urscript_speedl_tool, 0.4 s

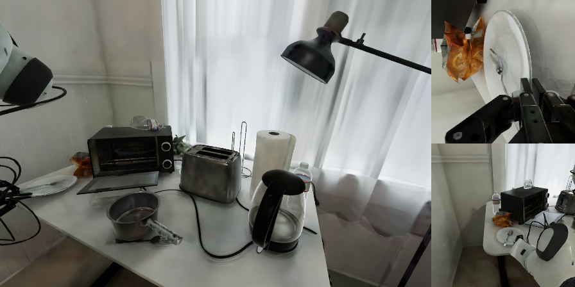R -696 433 552, 24 43 87, -7 90 -43, 5. Camera 460, 1 34 94, 100 -4 0

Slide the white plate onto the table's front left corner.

speedl(in_tool([0.000, -0.001, -0.001, 0.00, -0.01, 0.01]), a=5)
rq_move(255)
